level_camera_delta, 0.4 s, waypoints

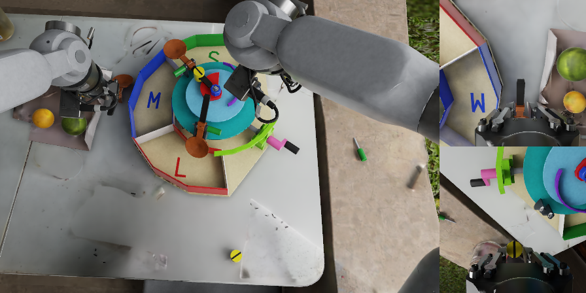R 152 688 436, 34 88 33, -73 3 68, 26. L -271 825 457, 1 96 26, -100 0 7, 22. Camera 896, 0 93 37, 100 0 0

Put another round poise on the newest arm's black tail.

R324490468522452491474 L500500501499500501499
